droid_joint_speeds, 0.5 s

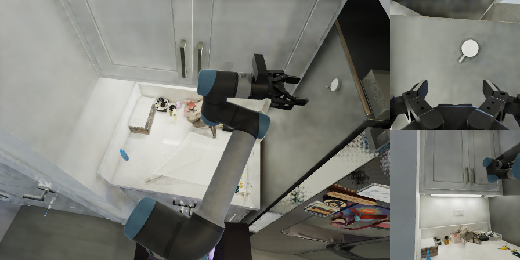R joints -197 -86 73 -160 -157 1, 467 -245 698, 9 -99 -5, -99 -10 9, 85. Camera -6 -2 1159, 53 8 -84, 15 -99 0

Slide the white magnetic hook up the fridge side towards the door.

[0.01, 0.02, -0.03, -0.04, -0.06, 0.00, 0.00]
